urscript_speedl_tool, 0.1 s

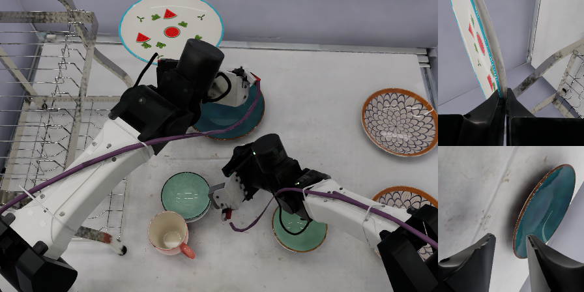R 59 833 371, -57 69 45, -44 -72 54, 36. L -84 590 455, 0 53 85, -2 85 -53, 3. Camera 908, 1 90 43, 100 -1 0

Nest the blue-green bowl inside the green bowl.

speedl(in_tool([0.120, -0.015, -0.033, 0.44, 0.26, 0.10]), a=5) # right
rq_move(151) # right
speedl(in_tool([0.000, 0.000, 0.000, 0.00, 0.00, 0.00]), a=5) # left
rq_move(255) # left
